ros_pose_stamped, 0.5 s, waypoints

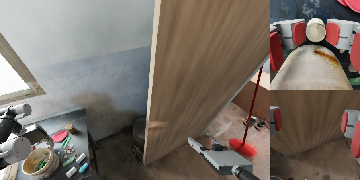R 382 -407 158, 74 0 -67, 1 -100 1, 106. L 374 614 27, 0 0 -100, 50 -87 0, 27. Base. Camera 78 2 892, 72 0 -70, 0 -100 0
right_pose: {position: {x: 0.3825, y: -0.4074, z: 0.1579}, orientation: {x: 0.915, y: 0.007, z: 0.404, w: 0.003}}
right_gripper: {position: 0.1060}
left_pose: {position: {x: 0.3741, y: 0.6138, z: 0.0265}, orientation: {x: -0.966, y: -0.258, z: 0.000, w: 0.002}}
left_gripper: {position: 0.0268}
base: {forward: 0.0000, left: 0.0000, turn_left: 0.000}

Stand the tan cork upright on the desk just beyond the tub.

right_pose: {position: {x: 0.3825, y: -0.4074, z: 0.1579}, orientation: {x: 0.913, y: 0.011, z: 0.407, w: 0.006}}
left_pose: {position: {x: 0.3753, y: 0.6149, z: 0.0271}, orientation: {x: -0.965, y: -0.261, z: 0.002, w: 0.002}}
left_gripper: {position: 0.0293}
